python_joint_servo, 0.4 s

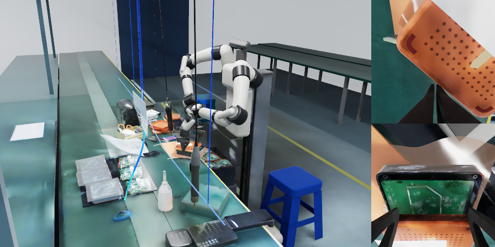R joints -69 43 -106 -115 -90 -33 -30, 242 -77 66, 10 13 -99, -72 69 2, 80. L joints -32 36 -72 -122 -34 70 -63, 344 28 66, 7 -8 -99, -100 5 -7, 3. Camera 917 1635 848, -32 -88 -34, -94 34 0
right.servo_j([-1.206, 0.757, -1.851, -2.001, -1.579, -0.585, -0.516])
right.gripper.move(0.080)
left.servo_j([-0.560, 0.622, -1.251, -2.127, -0.595, 1.216, -1.097])
left.gripper.move(0.003)

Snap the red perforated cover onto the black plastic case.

right.servo_j([-1.236, 0.864, -1.908, -2.083, -1.637, -0.525, -0.523])
left.servo_j([-0.555, 0.551, -1.336, -2.169, -0.605, 1.297, -1.092])
left.gripper.move(0.004)
